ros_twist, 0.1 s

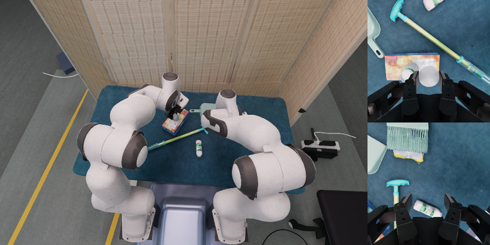R 424 -191 178, -1 0 -100, -88 -48 1, 57. L 508 69 202, 1 0 -100, -85 52 -1, 36. Camera -154 -3 1208, 52 1 -86, 2 -100 0

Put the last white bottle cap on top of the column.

right_twist: {linear: {x: 0.000, y: 0.000, z: 0.000}, angular: {x: 0.00, y: 0.00, z: 0.00}}
right_gripper: {position: 0.057}
left_twist: {linear: {x: 0.170, y: 0.000, z: -0.058}, angular: {x: 0.00, y: 0.00, z: 0.00}}
left_gripper: {position: 0.000}
